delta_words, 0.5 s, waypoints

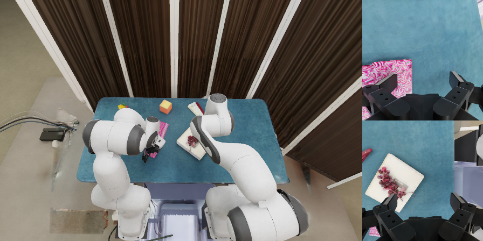R 176 961 525, 1 100 -4, -7 -4 -100, 85. L -177 1230 521, -13 95 -29, -41 -32 -85, 85. Camera 1251, 2 83 55, 100 -3 0

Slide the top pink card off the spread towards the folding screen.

R left 88 down 22 away 10 tipnear 4 cw 4 tipleft 2 L left 47 down 8 near 47 ccw 1
